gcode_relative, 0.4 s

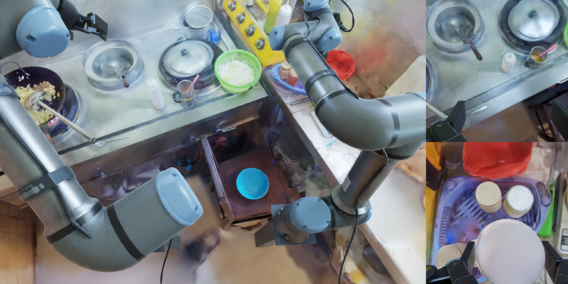R 658 -455 228, 14 -36 -92, -93 -37 1, 70. L 439 341 546, 46 -5 -89, -9 -100 1, 88. Camera -134 25 999, 46 -2 -89, -5 -100 -1

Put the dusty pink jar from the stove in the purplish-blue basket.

T1 G91 G1 X8.5 Y-16.6 Z-22.5 A0.0 B-0.4 C-0.9 S30.2
